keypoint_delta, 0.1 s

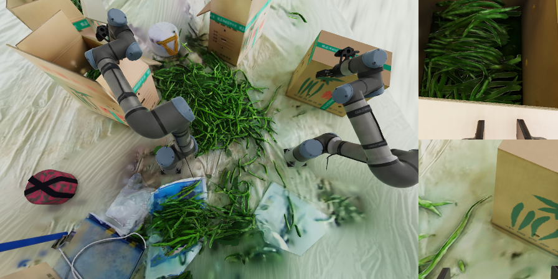R 702 778 724, -2 87 49, 100 -1 5, 88. L -508 760 796, -42 89 17, 37 0 93, 33. Camera 1208, 2 93 37, 100 -3 0

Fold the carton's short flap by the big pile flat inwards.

L486521506508504492511504501
